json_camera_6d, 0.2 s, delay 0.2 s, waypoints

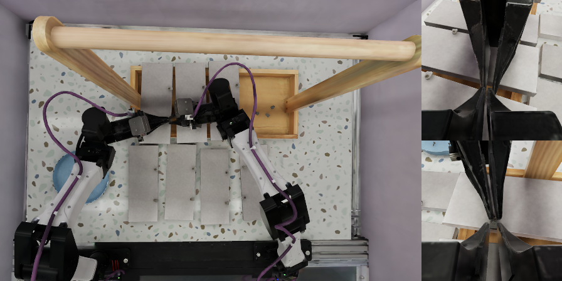R -119 -63 808, -97 13 19, -12 -99 3, 9. L -140 -61 791, 93 -29 25, 30 95 -2, 5. Camera 900, 5 -1 -100
{"right": {"position": [-0.119, -0.063, 0.808], "rotation": [-0.188, -0.007, -0.982, -0.125, -0.992, 0.031], "gripper": 0.009}, "left": {"position": [-0.140, -0.061, 0.791], "rotation": [0.235, -0.089, -0.968, 0.298, 0.954, -0.015], "gripper": 0.005}}

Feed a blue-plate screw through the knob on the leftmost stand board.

{"right": {"position": [-0.119, -0.063, 0.808], "rotation": [-0.191, -0.006, -0.982, -0.121, -0.992, 0.030], "gripper": 0.005}, "left": {"position": [-0.141, -0.059, 0.795], "rotation": [0.231, -0.102, -0.968, 0.298, 0.954, -0.030], "gripper": 0.000}}
